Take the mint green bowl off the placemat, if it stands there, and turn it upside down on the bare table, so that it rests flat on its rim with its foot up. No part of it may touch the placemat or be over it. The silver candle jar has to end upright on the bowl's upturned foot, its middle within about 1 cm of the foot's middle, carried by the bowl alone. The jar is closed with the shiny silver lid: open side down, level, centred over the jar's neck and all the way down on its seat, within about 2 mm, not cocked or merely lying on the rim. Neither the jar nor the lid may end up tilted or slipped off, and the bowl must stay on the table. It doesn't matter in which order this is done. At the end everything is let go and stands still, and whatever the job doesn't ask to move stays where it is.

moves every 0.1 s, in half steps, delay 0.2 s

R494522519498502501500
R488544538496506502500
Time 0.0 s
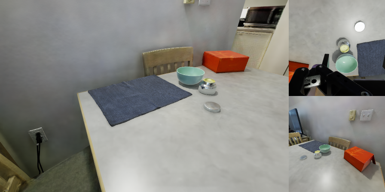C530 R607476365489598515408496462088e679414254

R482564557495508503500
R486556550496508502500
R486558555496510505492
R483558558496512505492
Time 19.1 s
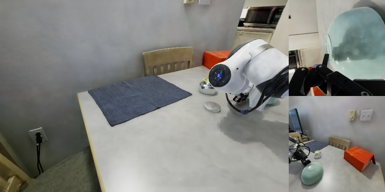C530 R624576393578540548464592483088e614449310

R508496498495502498500
R503494496489502497500
R493494490488502502500
R485494488485500506500
R482494487487500509500
R477492485488498511500
R476492483488498511500
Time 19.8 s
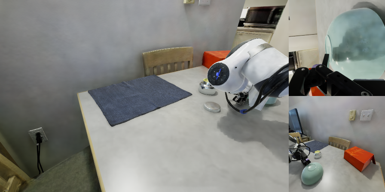C530 R624576393578542546463591481088e614449311

R475490482488498511500
R475488482488498511500
R477486482488498511500
R485486488489498510500
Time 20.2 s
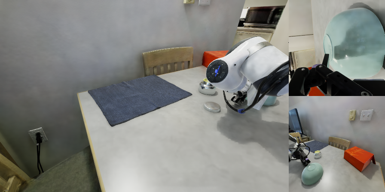C530 R621577391577545545460589478088e614448311

R491484491492498506500
R496484493492498506500
R498484492493498504500
R498484492493498504500
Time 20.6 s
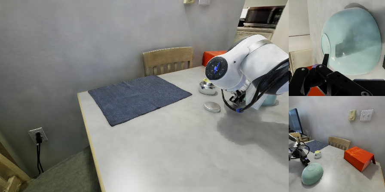C530 R619577391576548544458588477088e615447310

R500484491495498503500
R503488492
R503492492
R503498494
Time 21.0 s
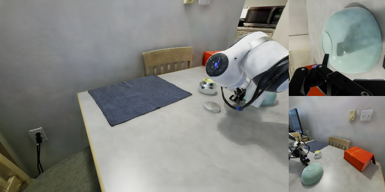C530 R618576390575550544457587475088e616446310

hold
hold
R499502503
R497502504
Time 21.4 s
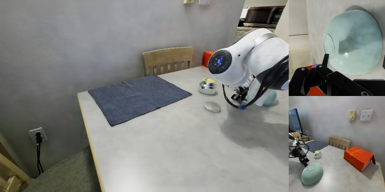C530 R619575389575551543457586474088e617444310

R498502505
R498502505
R498502505
R498502505
R498502505
R488470499493500513500
R479438495487500527500
R467424488479502538500
R461416477476502544500
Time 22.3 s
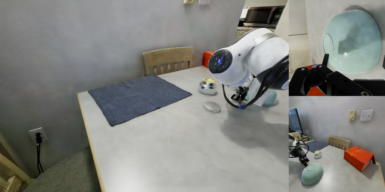C530 R618575390573553543455585473088e619442309

R450440469472500546500
R442470462472500546500
R432498461471500544500
R428518461472500542500
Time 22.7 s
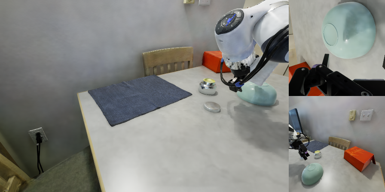C530 R610565390560571536438570465088e628433307

R423526465472498542500
R423528468474498541500
R421524474475500542500
R420522476475500542500
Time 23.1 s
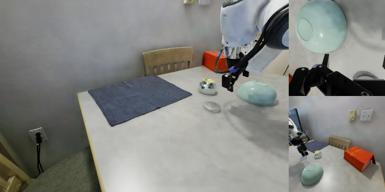C530 R599566386544586526425551458088e633430308

R445516481482500530500
R449518484482498525500
R451520483483498524500
R446522483483498524500
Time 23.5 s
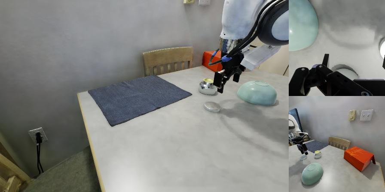C530 R587569383523596514416527454088e636430310

R462520488487498518500
R468520490489500514500
R469520492489500513500
R469520492490500512500
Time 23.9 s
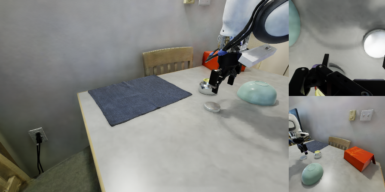C530 R580571381512599508413514452088e637430313

R471518492490498512500
R473518491492498511500
R476518492491498509500
R476518492491498509500
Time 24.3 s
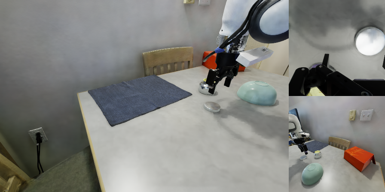C530 R577572381506600505412508452088e638431314

R476516492491498509500
R481516494494498505500
R488514495495500503500
R493512495
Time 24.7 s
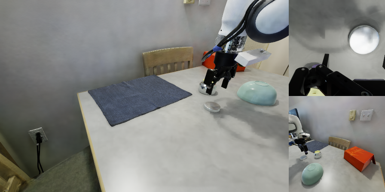C530 R574572380501600502412502452088e638432316

R492512493
R495510494
R495510494
R495510496
